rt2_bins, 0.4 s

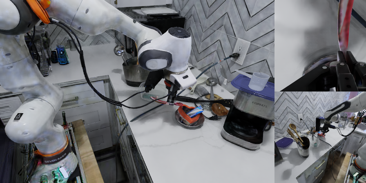R 519 -92 92, 17 15 -97, 70 67 23, 8. Camera 107 -559 574, 37 73 -57, 89 -45 -1

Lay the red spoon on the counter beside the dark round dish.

0 115 83 122 127 128 132 255
